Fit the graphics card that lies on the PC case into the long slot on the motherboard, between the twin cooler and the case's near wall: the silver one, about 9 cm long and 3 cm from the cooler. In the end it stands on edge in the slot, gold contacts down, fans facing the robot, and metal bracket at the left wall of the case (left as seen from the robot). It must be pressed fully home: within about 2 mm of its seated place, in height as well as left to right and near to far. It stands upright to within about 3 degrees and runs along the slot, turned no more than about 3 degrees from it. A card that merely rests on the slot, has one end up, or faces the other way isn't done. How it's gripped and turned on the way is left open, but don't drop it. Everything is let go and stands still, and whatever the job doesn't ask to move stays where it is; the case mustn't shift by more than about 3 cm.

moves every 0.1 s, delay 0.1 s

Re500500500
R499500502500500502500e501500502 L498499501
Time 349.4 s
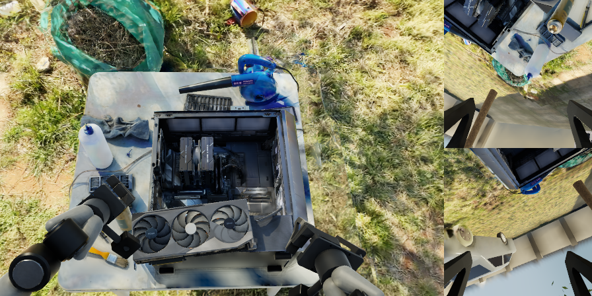C562 R549691306498564577412463529089e587716213 L440705324497583556426536444089e382695232

R499499504500500504500e501501504 L498499501
R499497506500499506500e502501506
R498495508500499507500e503501508
R498493509500499509500e503501510
R497491510501499511500e504501511
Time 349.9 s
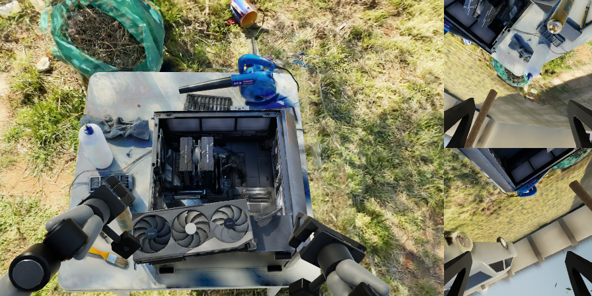C562 R549690309491564576416455529089e588716216 L440705324497583556426536444089e382695232

R496489512501499513500e504501512
R496488514500499514500e505500515
R495487515500498515500e505500517
R495485515500497516500e505500518
R494484516499498516500e505499519
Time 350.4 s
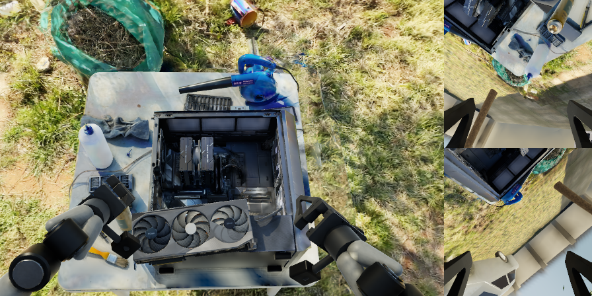C562 R547686316473561574429435528089e590717223 L440705324497583556426536444089e382695232

R493482518499498517500e505498521
R491481518498497518500e505497522
R492481519498497519500e504497522
R490480519497497518500e504496523
R488480519496496518500e504494524
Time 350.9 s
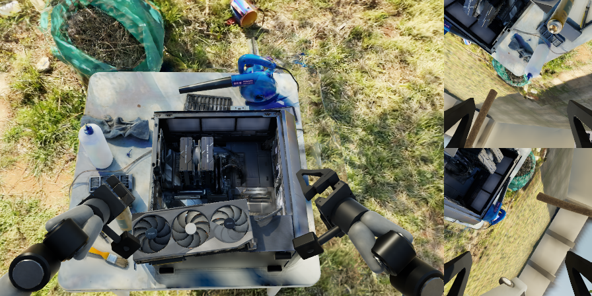C562 R543679327452555569452418531089e591715234 L440705324497583556426536444089e382695232

R486479520496496518500e503492525
R484480520495496518500e503491525
R482481519493496517500e502489525
R480481519492496516500e501487526
R477482518492496515500e501486525
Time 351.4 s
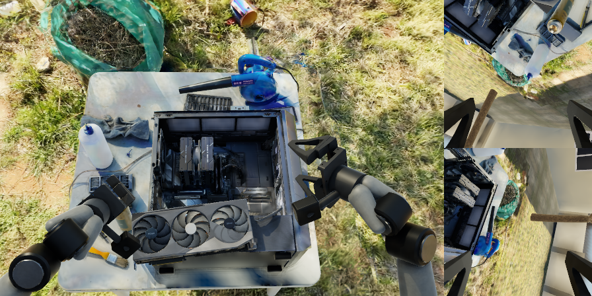C562 R535672337432546557476412542089e592711246 L440705324497583556426536444089e382695232

R474484517491496514500e500484524
R473486516489496512500e499483524
R471489514488496511500e498481523
R468490511488497510500e497480521
R466495509488497507500e496479520
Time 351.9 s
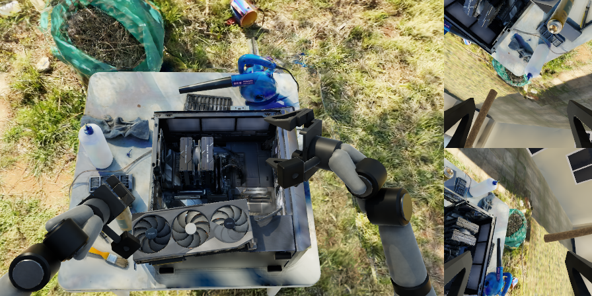C562 R520669345419541542491421560089e591703258 L440705324497583556426536444089e382695232

R465498507487497505500e495478519
R466501505486498504500e495477518
R466504502486498502500e494476515
R466509499486498500500e494476514
R467512496487499499500e493476512
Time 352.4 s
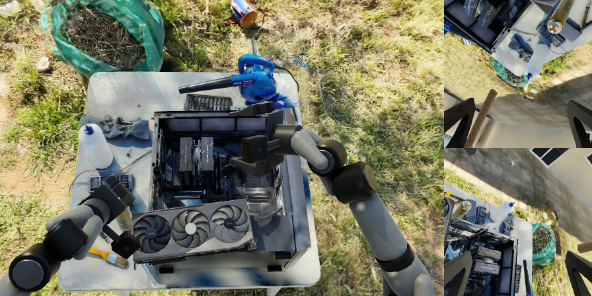C562 R504674348416547528492438578089e589693266 L440705324497583556426536444089e382695232

R470515494487500497500e493475510
R473519492487501495500e493475508
R477521490487502494500e492475507
R480523488488502493500e492476505
R485525488489502491500e492477504
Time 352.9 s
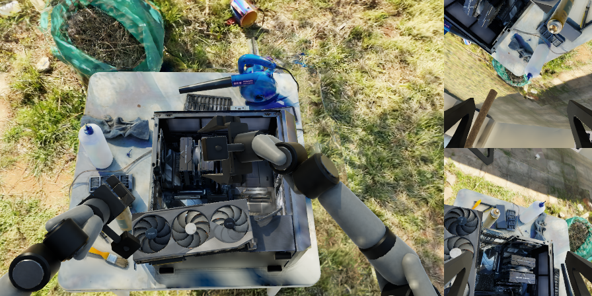C562 R490686343421559515488461591089e585682270 L440705324497583556426536444089e382695232

R488526486489503490500e492478503
R492526485490504490500e492479501
R496526485491503490500e493480499
R500526486492504490500e493481498
R503525487493504490500e493482498
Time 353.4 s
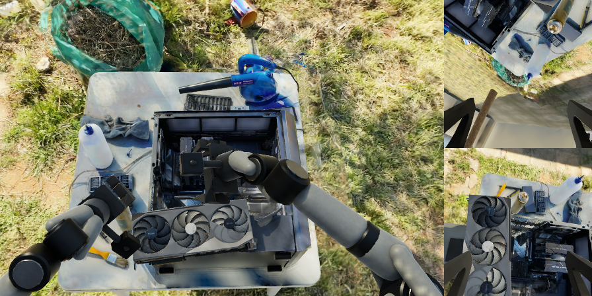C562 R486704335436576505489484598089e581671270 L440705324497583556426536444089e382695232

R505523486494504490500e494484497
R508521487494504490500e494485497
R509519488495504491500e495487497
R509516490496504492500e495489497
R509514491496503493500e496490497
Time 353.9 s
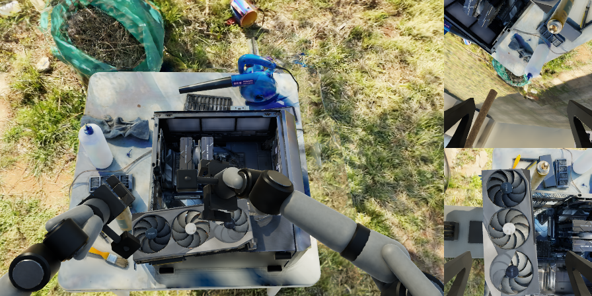C562 R490716328450587501494496600089e578664269 L440705324497583556426536444089e382695232

R508512492497503494500e496491498
R507509494498502495500e497493498
R505506495499501496500e498495499
R503503498e498497499
R501501499e499499500
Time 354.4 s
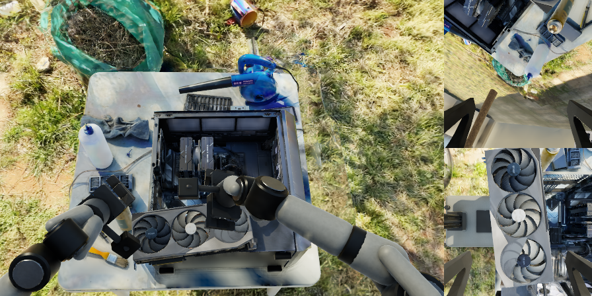C562 R493720325457590499496500600089e577661268 L440705324497583556426536444089e382695232

hold
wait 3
L499501500499499499500e500501500
L496504502497497495500e500502499
L492509504493493489500e499503498
L488513505490489483500e498505497
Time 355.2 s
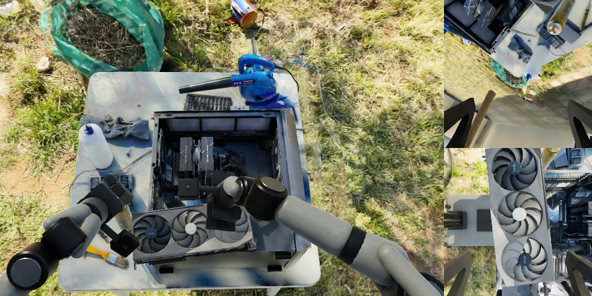C562 R493721325457590499496500600089e577661268 L438707324501585552430538439089e382696232

L484515507488485478500e498507495
L480516508486482474500e498508494
L477521509484478470500e498510494
L475525508482475468500e498512493
L473530505479474467500e498514493
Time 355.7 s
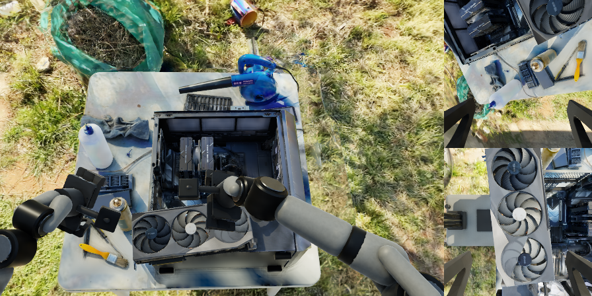C562 R493721325457590499497500600089e577661268 L429716327526590534471541414089e382699230

L473534503477472465500e498516494
L474537500475470465500e499518493
L478537497474470466500e500518494
L482539494472470466500e502518494
L488545488469472466500e503520494
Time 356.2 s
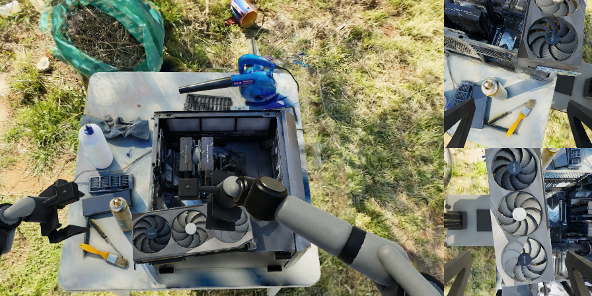C562 R493721325457590499497500600089e577661268 L417739326570569520538487409089e382708226

L495545483468475467500e504520494
L502542480468478469500e505520495
L509537478468481470500e505519496
L514533476469484472500e506518496
L518528476471488474500e506517497
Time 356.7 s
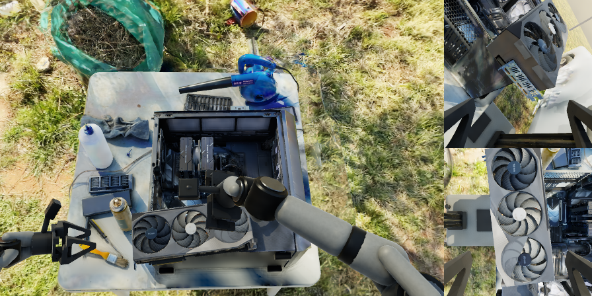C562 R493721325457590499497500600089e577661268 L419762313593532520538419454089e384718224

L520522477473491476500e506516498
L520516480476493478500e506514499
L519510483480495482500e506512499
L516507486484497486500e505509500
L512504490489498489500e504507500
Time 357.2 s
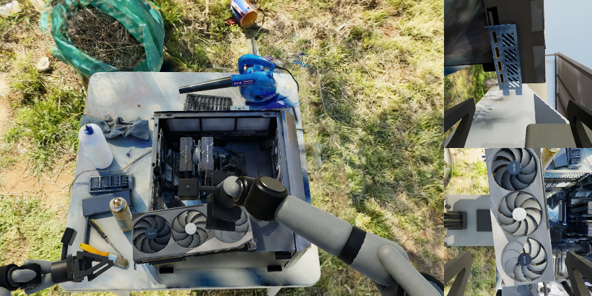C562 R493721325457590499497500600089e577661268 L429770303597506523508401492089e386724223

L506502495493499494500e502504501
L502500499497500498500e501502501
hold
hold
hold
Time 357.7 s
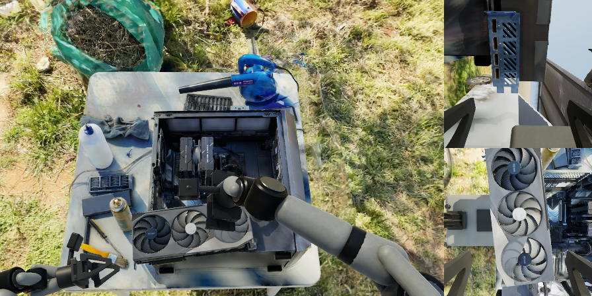C562 R493721325457590499497500600089e577661268 L432770302597500524500400499089e387726223

hold
hold
hold
L512501504500503500500
L523502509500507500500
L528499512501507501500
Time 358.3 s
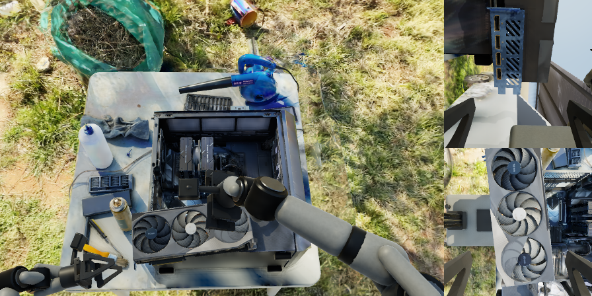C562 R493720325457590499497500600089e577661268 L435772302598499521499400502089e388726225

L523495514503504501500
L520496510502503500500
L515498504e500499509
L512499502e499497505
L510498503
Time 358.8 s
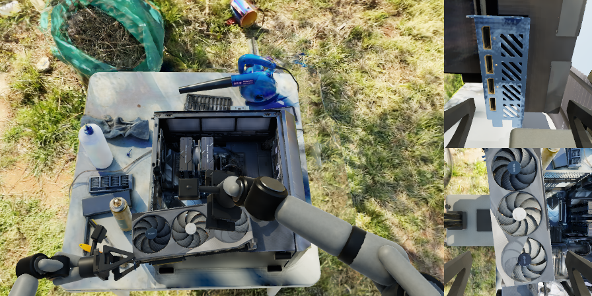C562 R493720325457590499497500600089e577661268 L445772306599499515499400502089e389729232

L510497504
L511497503
L510497502
L509496502
L509496502
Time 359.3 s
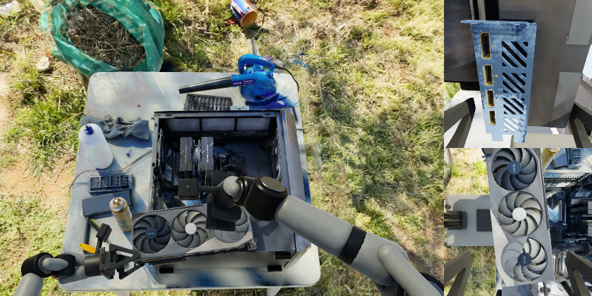C562 R493720325457590499497500600089e577661268 L449772307599501515500400502089e390730232

L510497502
L508497502e499497503
L504497501502501500460e498496503
L501497501501501501460
L500499501501501501460
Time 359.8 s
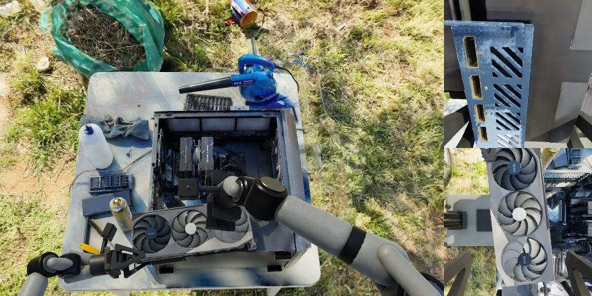C562 R493720325457590499497500600089e577661268 L452771307599498515498400501073e390730233

L500501500501500502460
L500500500501500502460
L500501500501501501460
hold
hold
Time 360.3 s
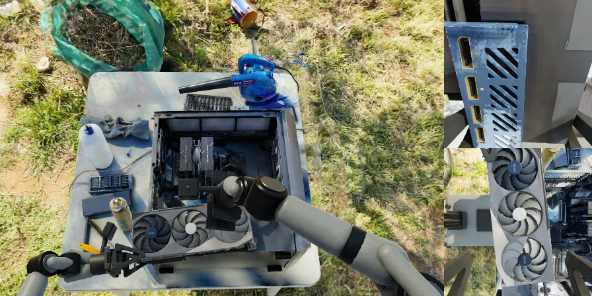C562 R493720325457590499497500600089e577661268 L452771307599499514499400500071e390729233

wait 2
L495498500
L491496500
L487498500
L486498500
L487498501
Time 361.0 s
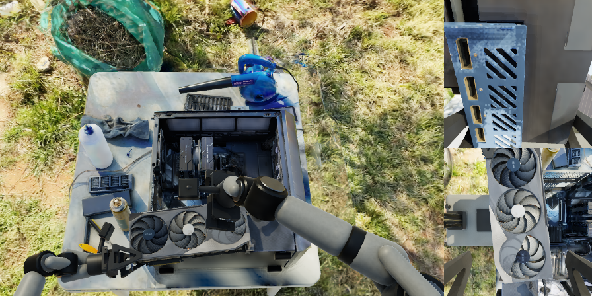C562 R493720325457590499497500600089e577661268 L449771307599500513500400500070e389728233

L488498502
L490498502
L490499503
L490500503
L489500503500500500490
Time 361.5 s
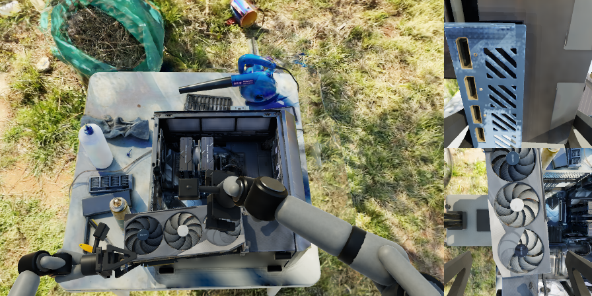C562 R493720325457590499497500600089e577661268 L446771306599500513500400500070e388726234

L491500502e497493504
L494500502500499500520
L496500502500499500521
L498500501500499499518
hold
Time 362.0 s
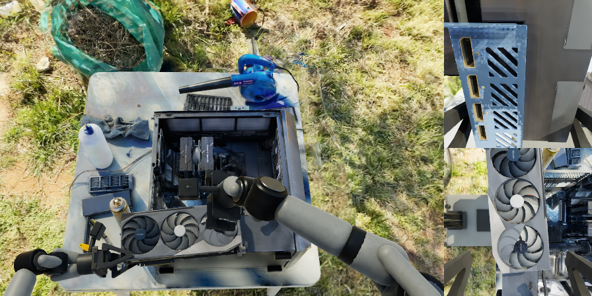C562 R493720325457590499497500600089e577661268 L444772307599501512501400500088e387725235

hold
hold
hold
hold
hold
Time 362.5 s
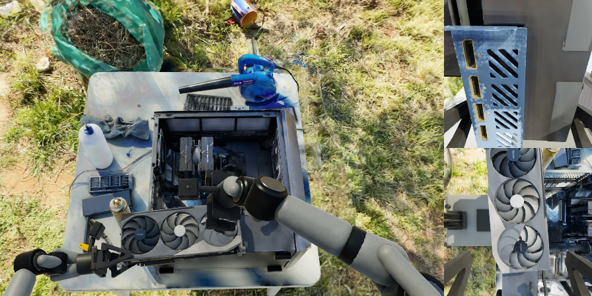C562 R493720325457590499497500600089e577661268 L443771307599501513501400500089e388725236

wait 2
L503500512
L506500523500501500500
L508497527
L507494526
L505497514
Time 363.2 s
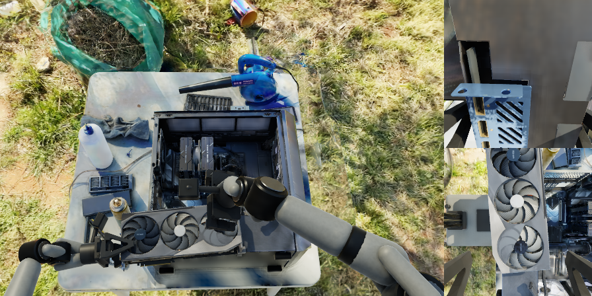C562 R493720325457590499497500600089e577661268 L444772315599501513501400499089e390727241

L504499508499501499500
L504500507e502494513
L503500505499501500460e501494510
L501496504501501500460
L500499502501500501460
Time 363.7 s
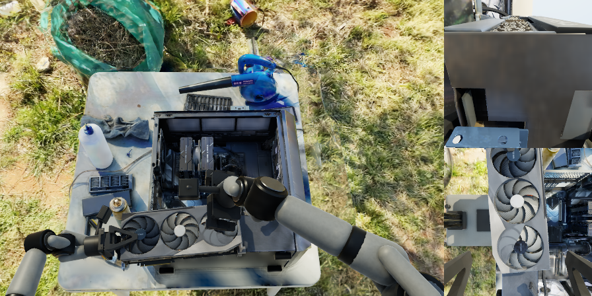C562 R493720325457590499497500600089e577661268 L446771319599499512499400501073e392727247

L499502500500500501460
L499501500500500501460
L499501501500500501460
L499494500
L499488500500500499490
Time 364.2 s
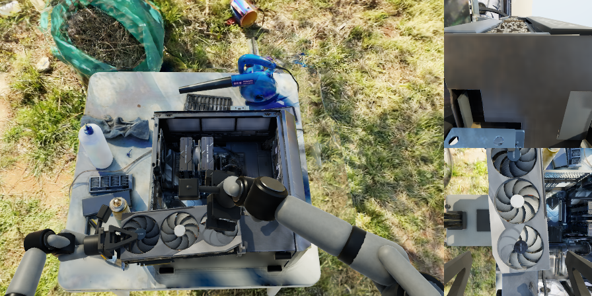C562 R493720325457590499497500600089e577661268 L446771319599499512499400501071e391726247

L499482500
L500477501501501497490
L501480501502501496490
L503483502502501495490e496492503
L504483502501501495490e497493503
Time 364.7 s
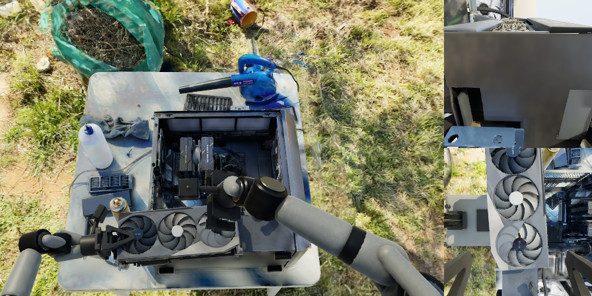C562 R493720325457590499497500600089e577661268 L444770318599501512501400501071e390725246

L504482504501501495490
L504484503501500495490
L504484503501500495490
L504485504502500495490
L504486504502500496490
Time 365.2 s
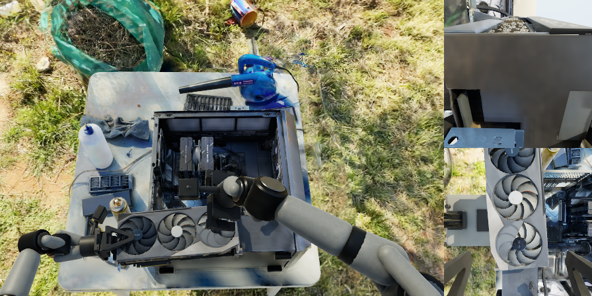C562 R493720325457590499497500600089e577661268 L444769318599501512501400502071e389724246

L504486504502500496490
L503488504502500496490
L503492503502500497490
L502494501
L502497500
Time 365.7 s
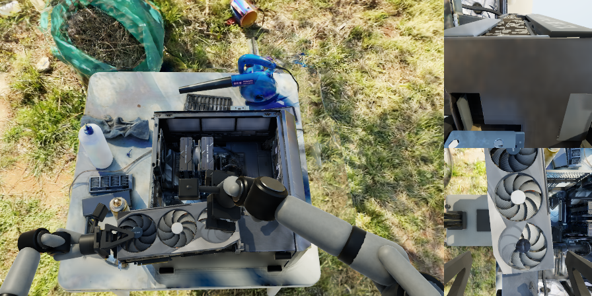C562 R493720325457590499497500600089e577661268 L445767319599499512499400501071e389723246

L501498501
hold
hold
hold
hold
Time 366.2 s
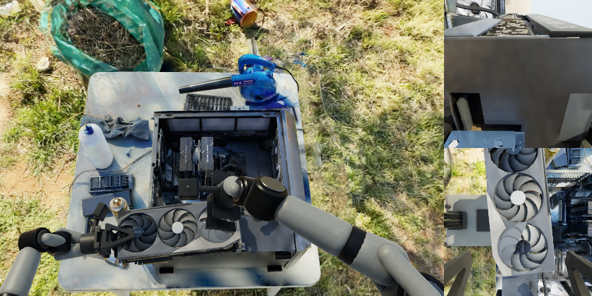C562 R493720325457590499497500600089e577661268 L445766319599498512498400500071e390723247

hold
L497500511
L495500522500499500490
L495499529502498505490
L497497528505499508490
L501496513510500511490e496490503
L503498500514500512490e488489488
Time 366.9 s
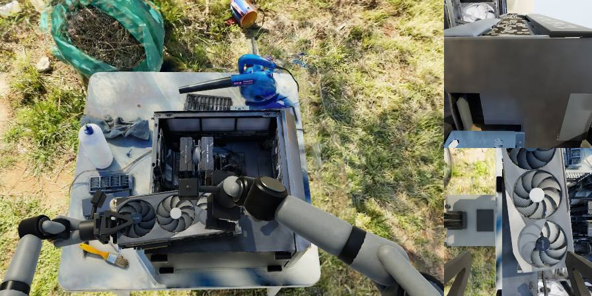C562 R493720325457590499497500600089e577661268 L443765329599502514503400494071e392723252

L503498490515502508490
L501499488516502505490
L498499490517501505490
L498499491518501506490
L499500490518501505490
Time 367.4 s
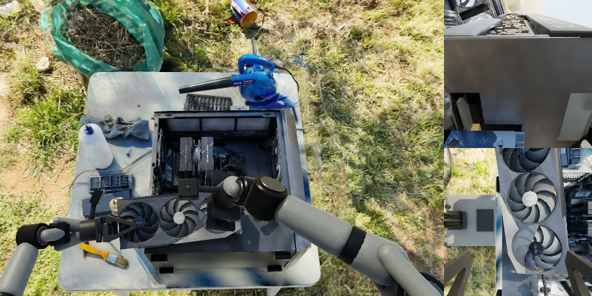C562 R493720325457590499497500600089e577661268 L445761326599507514512408462071e387720243

L499501489517501505490
L500502488517501505490
L501502488518502505490
L501505488518502505490
L501508487517501506490
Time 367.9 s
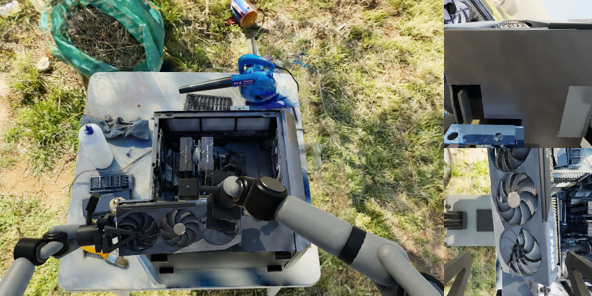C562 R493720325457590499497500600089e577661268 L446757322599506514513424437071e384718235

L500510487517500507490
L500513487516500507490e502509479
L499516488516500507490e505513479
L500517488517499507490
L500518489517498507490
